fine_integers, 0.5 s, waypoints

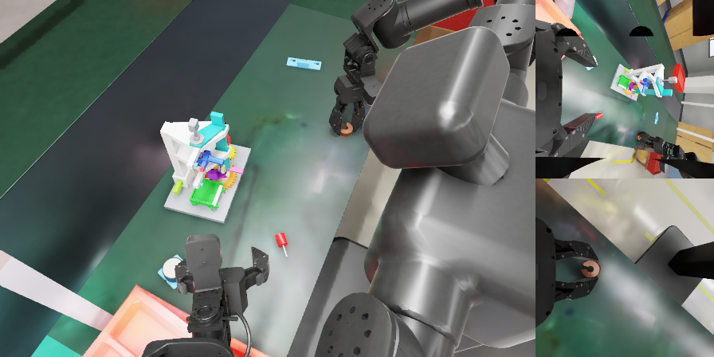R 230 -417 13, -12 12 -99, 72 70 0, 44. L 297 136 190, 40 -58 -71, -82 -57 0, 108. Camera 101 321 886, 25 -46 -85, -88 -47 0
23043,-41656,1283,-11597,-27497,-1020,4355,29713,13626,19015,23229,-12056,9560,10779

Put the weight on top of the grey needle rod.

22910,-41649,5132,-11597,-27497,-1020,0,29702,13619,19014,23229,-12052,9574,10770
